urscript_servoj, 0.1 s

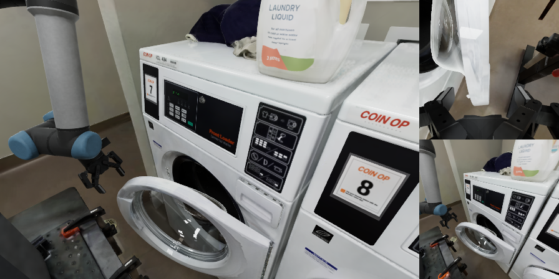R joints -148 -4 112 -191 -118 105, 306 212 -396, 16 -46 -87, -94 -33 0, 85. Camera 186 -413 151, 58 58 -57, 69 -72 -3
servoj([-2.5776, -0.0751, 1.9606, -3.3298, -2.0677, 1.8285])
rq_move(0)

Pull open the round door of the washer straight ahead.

servoj([-2.5246, -0.1936, 2.0206, -3.2422, -2.0608, 1.8885])
